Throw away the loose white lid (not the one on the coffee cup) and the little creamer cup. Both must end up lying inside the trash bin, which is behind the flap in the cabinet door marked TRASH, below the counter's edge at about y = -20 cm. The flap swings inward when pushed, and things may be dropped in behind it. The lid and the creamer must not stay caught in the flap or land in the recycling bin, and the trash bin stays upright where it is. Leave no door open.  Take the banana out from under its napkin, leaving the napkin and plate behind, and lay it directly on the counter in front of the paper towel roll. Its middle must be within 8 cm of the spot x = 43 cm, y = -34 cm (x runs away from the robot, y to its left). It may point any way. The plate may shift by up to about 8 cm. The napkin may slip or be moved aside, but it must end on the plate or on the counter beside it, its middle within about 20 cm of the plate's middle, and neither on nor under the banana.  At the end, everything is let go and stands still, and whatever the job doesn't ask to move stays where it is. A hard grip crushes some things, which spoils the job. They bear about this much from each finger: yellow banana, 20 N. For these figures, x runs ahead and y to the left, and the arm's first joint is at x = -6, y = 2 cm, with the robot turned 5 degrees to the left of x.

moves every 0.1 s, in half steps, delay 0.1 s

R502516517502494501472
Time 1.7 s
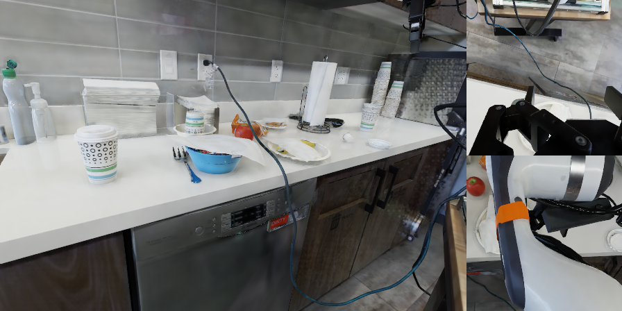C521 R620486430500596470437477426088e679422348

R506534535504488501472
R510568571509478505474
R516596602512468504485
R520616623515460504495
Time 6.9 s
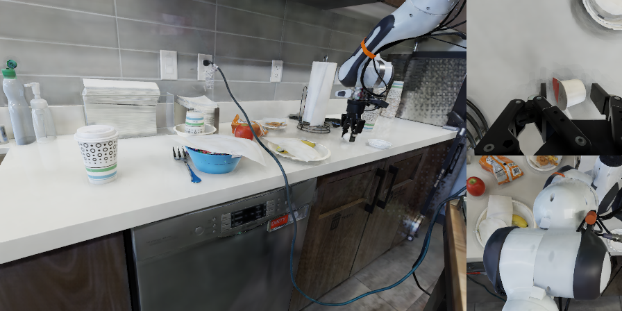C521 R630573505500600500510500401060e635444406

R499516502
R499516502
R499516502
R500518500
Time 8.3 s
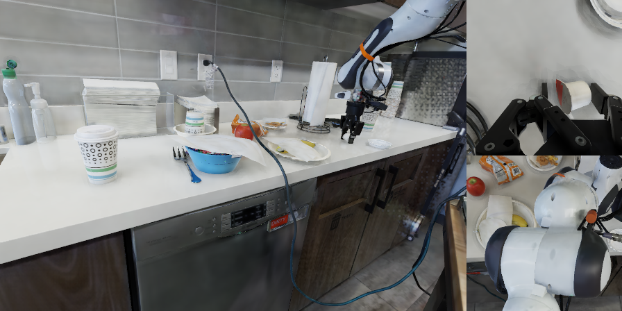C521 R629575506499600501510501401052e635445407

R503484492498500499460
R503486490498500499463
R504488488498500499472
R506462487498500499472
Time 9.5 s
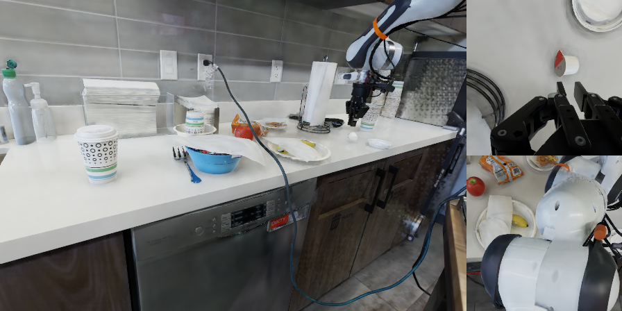C521 R630556506498600502511503401014e640437399

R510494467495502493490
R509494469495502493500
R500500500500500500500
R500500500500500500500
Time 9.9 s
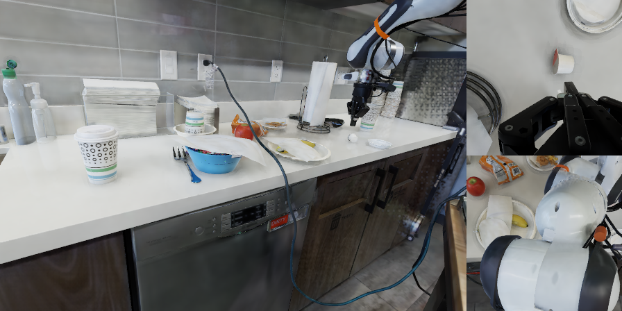C521 R631556505499600502511502401000e640436398

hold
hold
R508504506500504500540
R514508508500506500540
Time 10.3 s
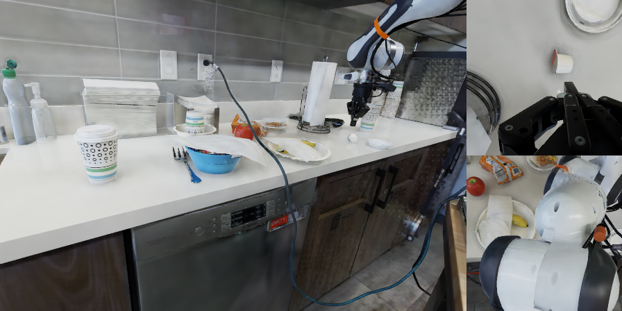C521 R631556505499600501511502401002e640436398

R520514510498510499540
R523520510498512499540
R521526512498512499538
R520530513497512500529
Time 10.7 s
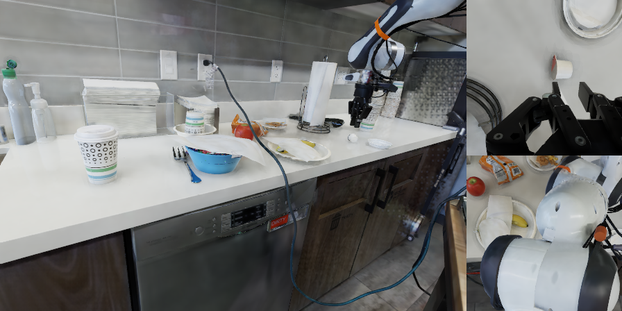C521 R633557505500600501508501400035e640437399

R514534514499510502519
R510538516499508502510
R504542518502506501500
R500546520503506502500
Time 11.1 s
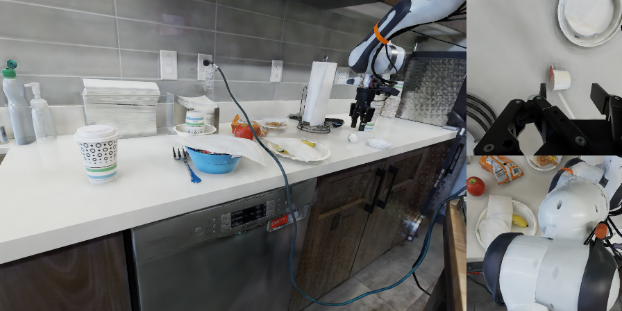C521 R636561504501600499505499400060e640438401

R495554522503504502500
R495560522
R494558521
R495556522
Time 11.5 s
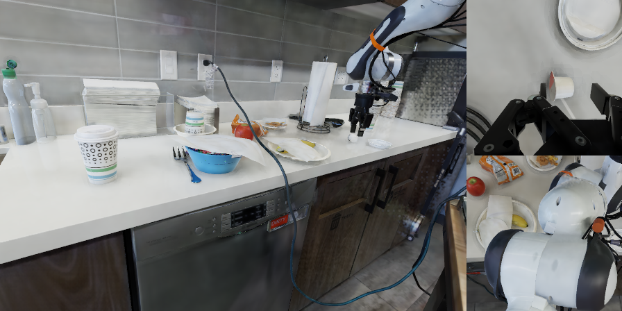C521 R637567504501600498503498400060e638441403

R494540523505500504500
R494526523505500504500
R493514522503500505500
R494508521503500505500
